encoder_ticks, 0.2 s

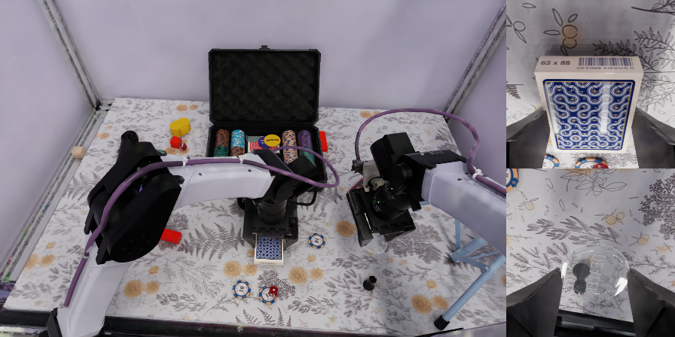R joints 13 82 55 -51 -1 -2, 244 -245 89, 23 6 -97, 27 -96 0, 55. L joints -52 125 95 -54 -7 -53, 253 -27 22, 17 0 -99, 1 -100 0, 65. Camera -112 -12 712, 65 4 -76, 7 -100 0
2195,2979,2679,1469,2038,2026,55,1453,3474,3126,1430,1966,1446,65

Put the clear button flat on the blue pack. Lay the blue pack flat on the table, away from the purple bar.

2194,2983,2682,1466,2039,2029,42,1452,3474,3105,1439,1964,1451,80
